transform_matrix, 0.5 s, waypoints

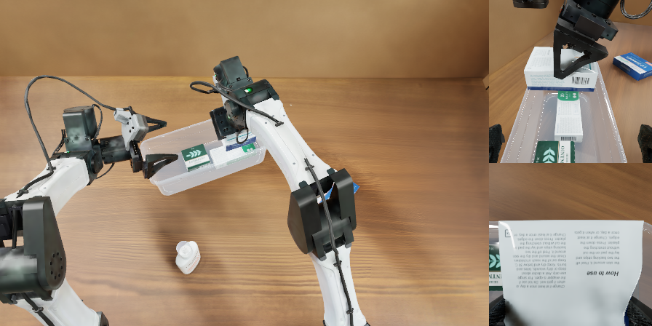R 494 -18 139, 39 16 -91, 36 -93 0, 67. L 424 132 174, 35 -91 -23, -93 -36 2, 92. Camera -17 -37 903, 47 -1 -88, 0 -100 1
right matrix: 0.844 0.364 0.393 0.494 0.329 -0.931 0.155 -0.018 0.422 -0.002 -0.906 0.139; gripper: 0.067
left matrix: 0.101 -0.931 0.350 0.424 -0.208 -0.363 -0.908 0.132 0.973 0.020 -0.230 0.174; gripper: 0.092

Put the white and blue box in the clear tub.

right matrix: 0.847 0.372 0.380 0.480 0.338 -0.928 0.155 -0.023 0.410 -0.003 -0.912 0.092; gripper: 0.062
left matrix: 0.100 -0.932 0.348 0.424 -0.207 -0.362 -0.909 0.132 0.973 0.019 -0.230 0.174
